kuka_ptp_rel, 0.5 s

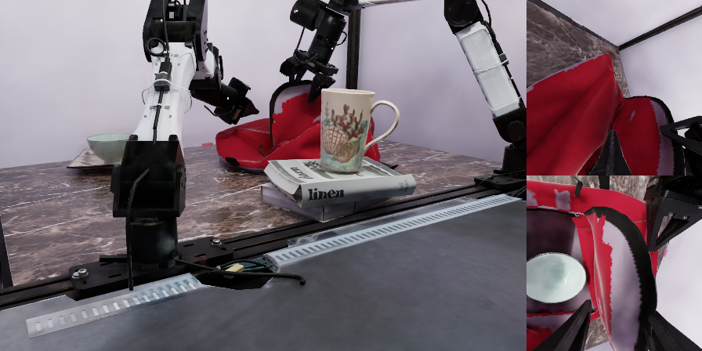R joints 37 118 115 -62 2 -74, 414 -125 176, 36 22 -91, 87 26 41, 63. L joints -32 139 111 0 39 -50, 493 -32 130, 25 -90 -37, -26 -43 87, 0. Camera -552 563 269, 83 -49 -25, -51 -86 -1

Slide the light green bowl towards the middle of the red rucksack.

R: PTP_REL {A1 0.91, A2 -6.49, A3 -7.03, A4 -0.81, A5 -0.24, A6 1.06}
R: GRIP(64.0)
